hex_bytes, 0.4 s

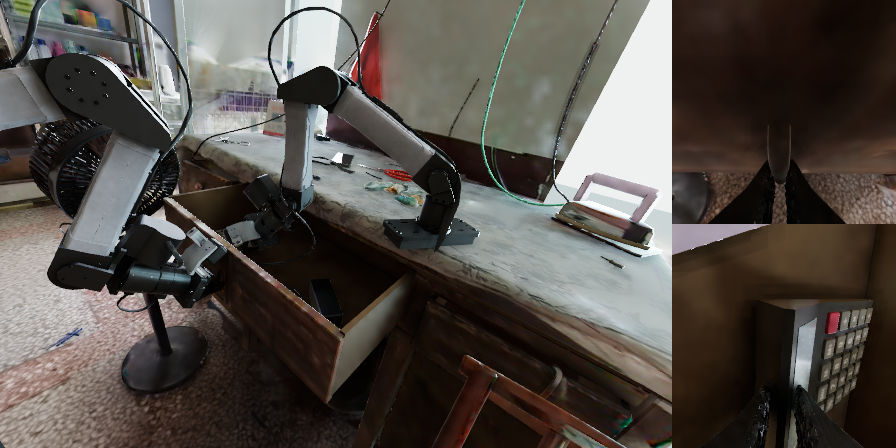R -190 433 684, -52 76 39, -55 -64 54, 18. L -201 422 476, 53 57 63, 77 0 -64, 9. Camera 498, 7 44 89, 99 -15 0

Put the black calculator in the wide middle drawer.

7FC7F58008057FF7FC8FB800800800800800800FFF
